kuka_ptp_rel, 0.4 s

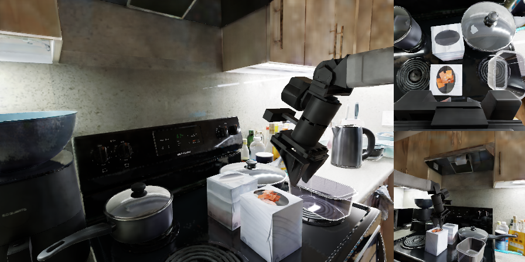R joints -24 100 98 -62 -6 -6, 354 -143 168, 44 -9 -89, -27 -96 -4, 42. Camera 205 351 372, 70 -70 -15, -71 -70 -5

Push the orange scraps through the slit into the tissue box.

PTP_REL {A1 4.56, A2 2.12, A3 3.86, A4 -4.39, A5 2.69, A6 3.05}
GRIP(42.4)
